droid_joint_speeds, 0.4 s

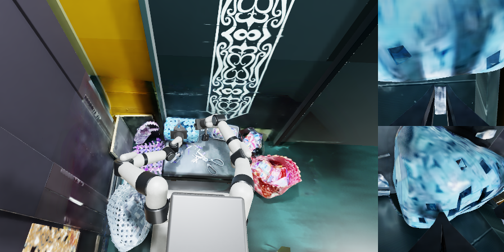R joints -47 6 -38 -53 -119 -53 9, 577 28 113, 26 58 -77, -41 79 45, 0. L joints -48 43 -82 -97 -112 21 -54, 554 130 139, 94 9 -32, -9 100 2, 14. Camera -149 21 1340, 51 3 -86, 6 -100 0

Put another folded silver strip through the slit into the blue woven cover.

[0.00, 0.00, 0.00, 0.00, 0.00, 0.00, 0.00, 1.00, 0.07, -0.04, 0.00, 0.07, -0.05, 0.05, 0.01, 0.89]
